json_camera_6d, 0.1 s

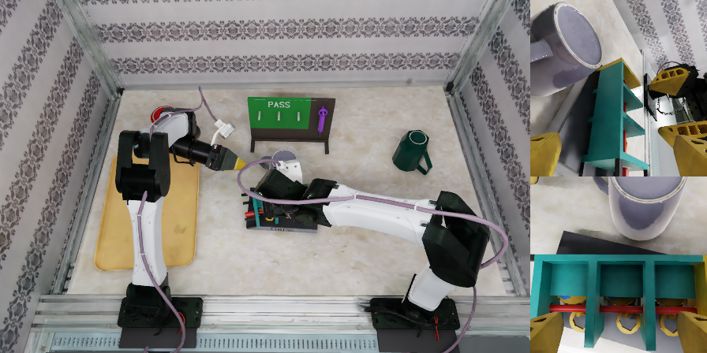R 53 57 945, -12 -6 99, 98 -14 11, 73. L -62 -28 1002, 95 31 6, 7 0 -100, 73. Camera 963, -3 -51 -86
{"right": {"position": [0.053, 0.057, 0.945], "rotation": [-0.133, -0.988, -0.072, 0.984, -0.140, 0.109], "gripper": 0.073}, "left": {"position": [-0.062, -0.028, 1.002], "rotation": [0.308, -0.951, 0.019, 0.067, 0.002, -0.998], "gripper": 0.073}}

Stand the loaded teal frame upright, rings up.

{"right": {"position": [0.055, 0.069, 0.943], "rotation": [-0.139, -0.989, -0.047, 0.981, -0.144, 0.129], "gripper": 0.073}, "left": {"position": [-0.062, -0.028, 1.001], "rotation": [0.308, -0.951, 0.019, 0.067, 0.002, -0.998], "gripper": 0.073}}
